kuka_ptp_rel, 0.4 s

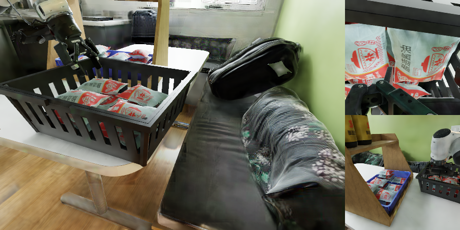R joints 58 17 -46 -138 -34 153 106, 518 44 132, 20 -41 -89, 88 48 -2, 87. Camera 248 -528 323, 67 54 -51, 65 -76 4

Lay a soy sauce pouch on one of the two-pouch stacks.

PTP_REL {A1 0.36, A2 0.20, A3 -0.31, A4 0.06, A5 0.28, A6 0.03, A7 -0.21}
GRIP(87.1)
